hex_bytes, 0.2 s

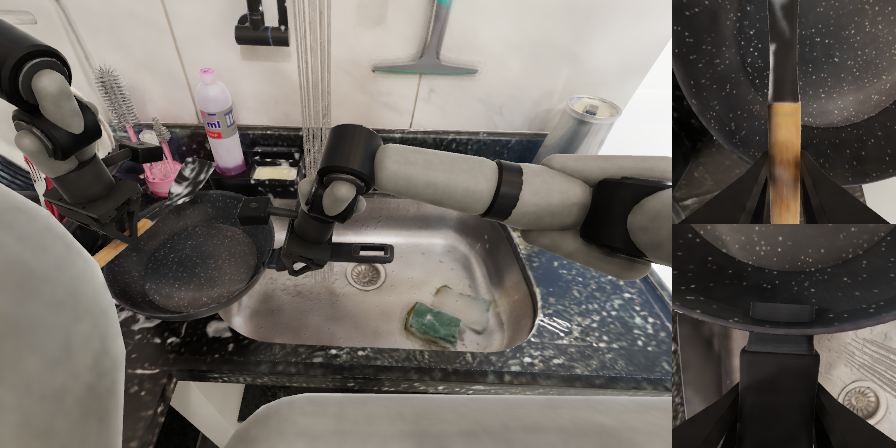R -63 447 345, -34 94 3, 8 0 100, 37. L -311 367 332, 2 100 2, 93 -1 -38, 19. Base. Camera 682, 1 72 70, 100 -1 0

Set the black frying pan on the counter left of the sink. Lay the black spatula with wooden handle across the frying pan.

A0574D8EB81681E7DCFFF800800800800800800FFF800800800
